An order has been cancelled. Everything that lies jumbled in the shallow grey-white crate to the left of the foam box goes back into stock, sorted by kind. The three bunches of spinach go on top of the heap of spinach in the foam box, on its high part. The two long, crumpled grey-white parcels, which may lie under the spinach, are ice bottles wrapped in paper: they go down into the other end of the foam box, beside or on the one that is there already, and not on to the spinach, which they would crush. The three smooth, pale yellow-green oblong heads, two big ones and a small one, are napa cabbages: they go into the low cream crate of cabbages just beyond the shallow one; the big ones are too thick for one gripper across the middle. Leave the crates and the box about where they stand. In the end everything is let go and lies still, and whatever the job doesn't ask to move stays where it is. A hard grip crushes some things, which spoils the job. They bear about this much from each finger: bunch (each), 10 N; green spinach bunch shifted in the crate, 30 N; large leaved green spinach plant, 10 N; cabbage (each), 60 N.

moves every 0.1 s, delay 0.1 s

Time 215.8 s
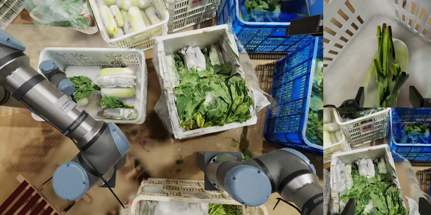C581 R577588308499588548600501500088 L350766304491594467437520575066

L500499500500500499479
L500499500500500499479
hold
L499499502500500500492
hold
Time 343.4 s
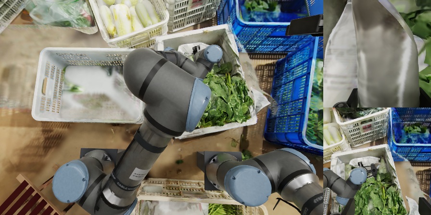C581 R577588308499588548600501500088 L544741361492594533521534408084

hold
hold
hold
hold
hold
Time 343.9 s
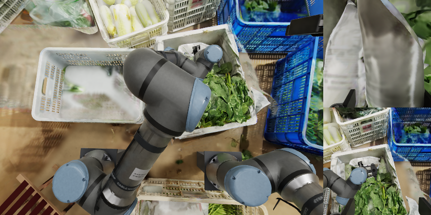C581 R577588308499588548600501500088 L544741361492594533521534408087

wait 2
L499495500
L499490501
L499484501
L499481502
L499475502
L498470502
L496458501
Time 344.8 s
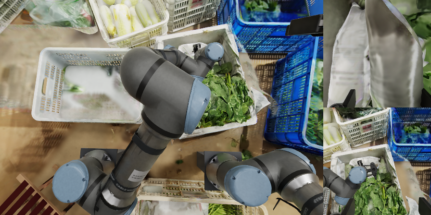C581 R577588308499588548600501500088 L544736361492594533521534408087

L494446500
L492433499
L490424497
L489417496
L488414495
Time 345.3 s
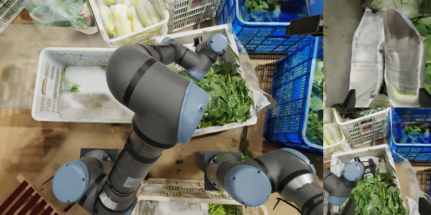C581 R577588308499588548600501500088 L542719362492594533521534408087

L488412495
L488411495
L488411495
L488411495
L490432496
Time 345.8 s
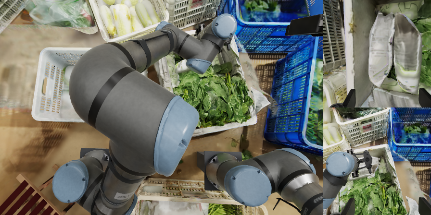C581 R577588308499588548600501500088 L539693361492594533521534408087

L493454497
L496474498
L499487499
L500493500
L501497501
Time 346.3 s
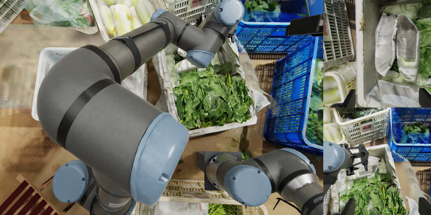C581 R577588308499588548600501500088 L537679359492594533521534408087

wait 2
L500502500
L500503500
L500503500
L500503500
L499503499
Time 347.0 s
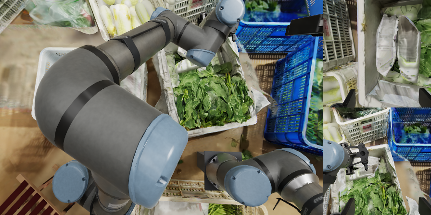C581 R577588308499588548600501500088 L537678360492594533521534408087

L499502499
hold
hold
hold
hold
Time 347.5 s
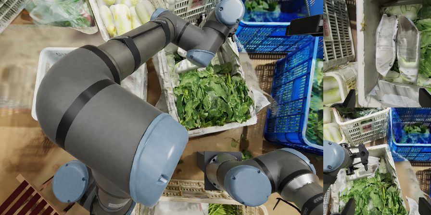C581 R577588308499588548600501500088 L537678360492594533521534408087

hold
hold
hold
hold
hold
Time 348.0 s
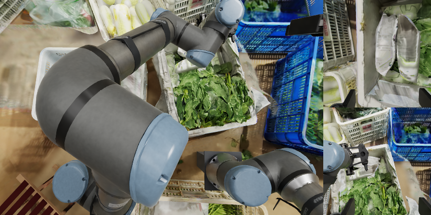C581 R577588308499588548600501500088 L537679360492594533521534408087

hold
hold
hold
hold
hold
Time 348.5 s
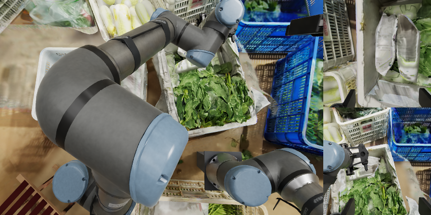C581 R577588308499588548600501500088 L537679359492594533521534408087

done
